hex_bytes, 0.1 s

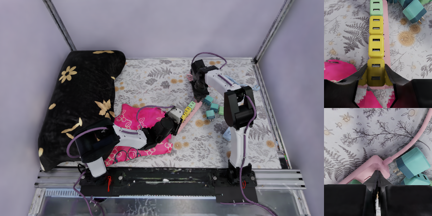R 180 909 592, -4 97 24, 98 0 17, 0. L 63 882 444, 58 37 73, 78 0 -62, 26. Camera 952, -2 86 51, 100 2 0

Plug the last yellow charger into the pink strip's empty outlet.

800800800800800800FFF7FB7FE7FB7FE80E7FFFFF
